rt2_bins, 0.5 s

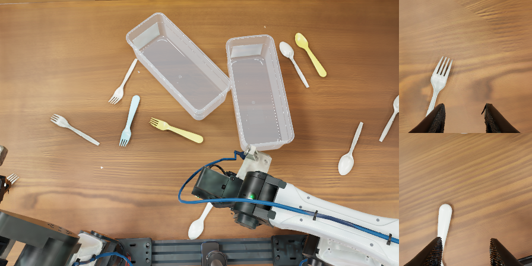R 136 -62 122, 28 -4 -96, -38 -92 -7, 37. L 158 490 127, 30 2 -96, -22 -97 -8, 32. Camera 21 29 903, 31 0 -95, -2 -100 0

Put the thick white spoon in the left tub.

0 116 154 114 130 159 115 154 118 159 113 124 161 101 168
